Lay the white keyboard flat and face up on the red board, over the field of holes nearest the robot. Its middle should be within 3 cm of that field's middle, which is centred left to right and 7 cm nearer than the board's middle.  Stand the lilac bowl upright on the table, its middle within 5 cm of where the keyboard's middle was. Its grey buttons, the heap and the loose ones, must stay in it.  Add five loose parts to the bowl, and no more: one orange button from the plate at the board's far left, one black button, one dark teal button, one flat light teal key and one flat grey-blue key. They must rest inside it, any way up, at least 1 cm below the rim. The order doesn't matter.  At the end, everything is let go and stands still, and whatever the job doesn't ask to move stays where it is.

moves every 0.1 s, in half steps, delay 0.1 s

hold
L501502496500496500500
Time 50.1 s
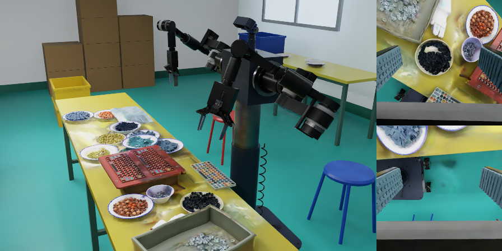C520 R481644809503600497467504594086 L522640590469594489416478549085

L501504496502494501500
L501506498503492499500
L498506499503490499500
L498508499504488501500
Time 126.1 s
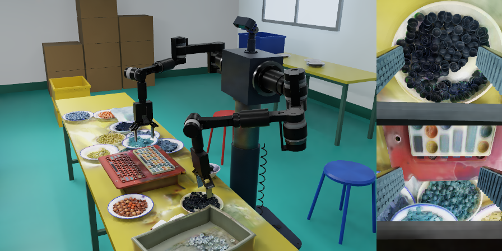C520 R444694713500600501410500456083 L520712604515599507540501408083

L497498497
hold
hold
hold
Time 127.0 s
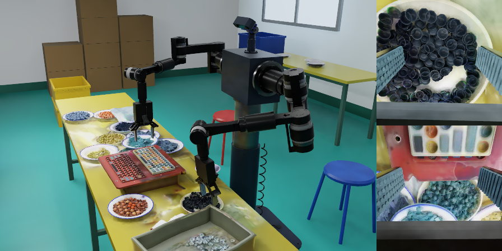C520 R444694713500600501410500456083 L526720602513599508548501412083

hold
hold
hold
L500502500500500500460
L498502499500500500460
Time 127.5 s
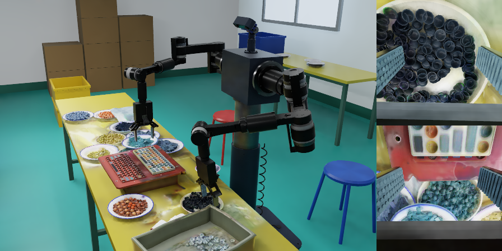C520 R444694713500600501410500456083 L525720602513599508548501412063

L499504497499500502460
L499504497499500502473
L499504497500500500493
L501506498
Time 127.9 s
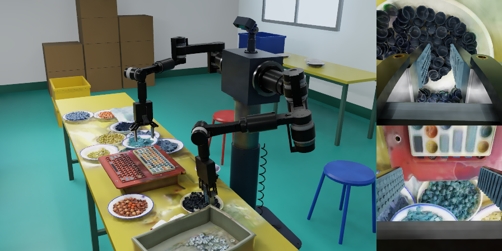C520 R444694713500600501410500456083 L525720601512599508548501412025

L500506500
L498504499
L500504500
L500504500
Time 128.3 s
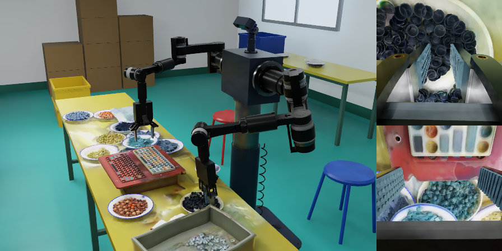C520 R444694713500600501410500456083 L525721601512599508548501412025

L500506500
L500506500
L500506500
L500506500
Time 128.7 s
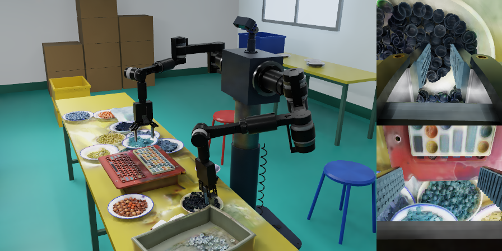C520 R444694713500600501410500456083 L525723601512599508548501412025

hold
hold
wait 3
L502504501
L504510501
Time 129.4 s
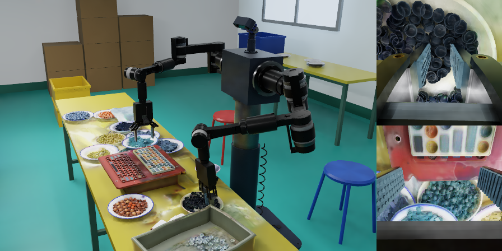C520 R444694713500600501410500456083 L525723601512599508548501412025

L504508501
hold
L500502500500500500495
L500502500500500500495
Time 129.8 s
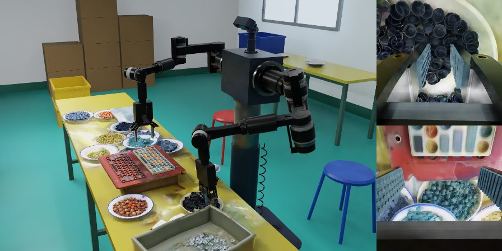C520 R444694713500600501410500456083 L525724601511599507548501412024

L502502501500500500494
L500502500498500499494
L498498499500500500495
L500498500500500500494
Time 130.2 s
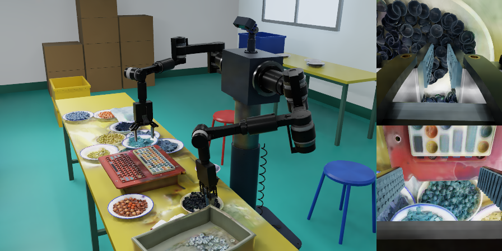C520 R444694713500600501410500456083 L525724600512599507549500413014

L500498500500500500495
L499500502500500500495
L500500500500500500495
L500496500500500500507
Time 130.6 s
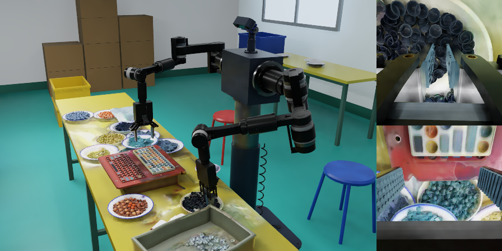C520 R444694713500600501410500456083 L525724600512599507549500413014

L499492502
L500482500
L500474500
L500472500
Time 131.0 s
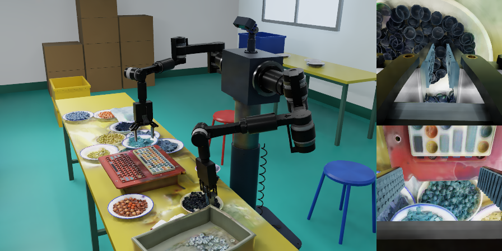C520 R444694713500600501410500456083 L525721601512599507548500412014

L500474500
L501476498
L501488498
hold
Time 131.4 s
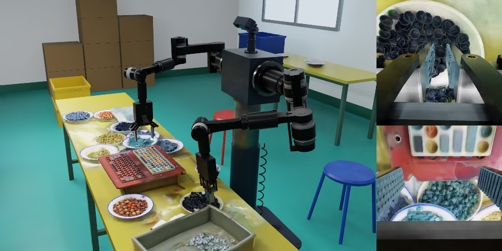C520 R444694713500600501410500456083 L525716601512599507548500412014

hold
hold
L494498521499506502500
L483494577498526506500
L475486646499548510500
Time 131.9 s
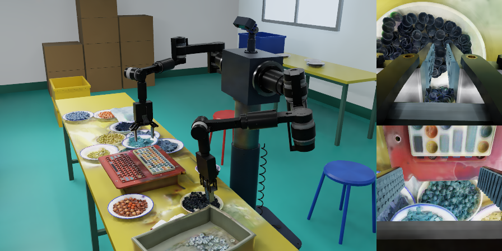C520 R444694713500600501410500456083 L524715612510599504536500407014

L482478698499564515500
L501472723498574516500
L523466721500576519500
L543464696501568520500
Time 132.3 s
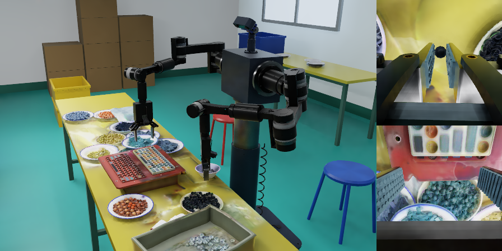C520 R444694713500600501410500456083 L524710653500600502489502401014

L550470652500554517500
L535482591500534511500
L515492535501512504500
L502498505
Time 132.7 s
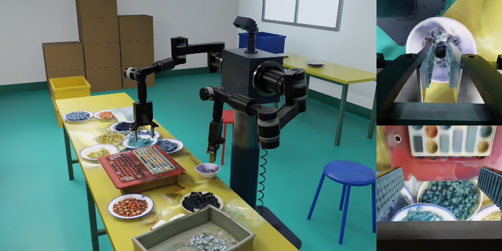C520 R444694713500600501410500456083 L532705675492600504463501407014

hold
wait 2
L500512500
L498524499
L499528502
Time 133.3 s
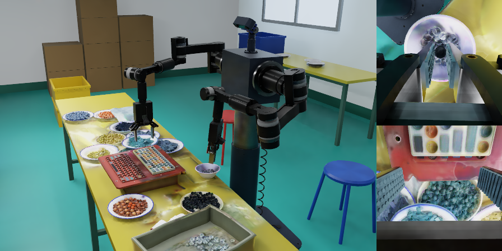C520 R444694713500600501410500456083 L531707674492600503464500407014

L499528502
L499528502
L500528500
L502524501
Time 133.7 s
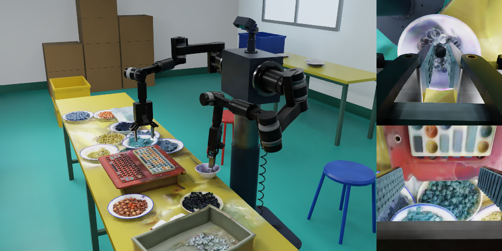C520 R444694713500600501410500456083 L531713674492600503464500407014

L501520503
L500518500
L500510500500502500514
L500502500500500500514
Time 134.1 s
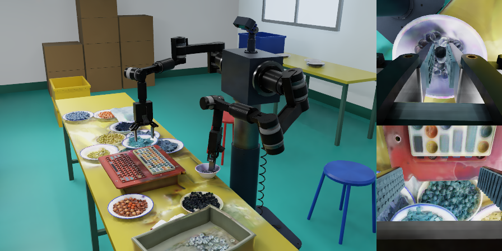C520 R444694713500600501410500456083 L531717675492600503463500407021

L500500500500500500511
hold
hold
hold
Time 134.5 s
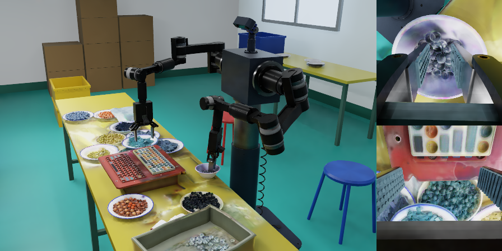C520 R444694713500600501410500456083 L531717675492600503463500407026

hold
L500488500
L499476502
L500472500
L500472500500500500540
L500472500500500500540
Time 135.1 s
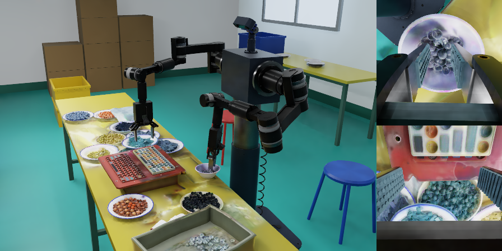C520 R444694713500600501410500456083 L531712675492600503463500407038

L500480500500500500540
L498480499500500500527
L500476500500500500515
L500484500500500500507
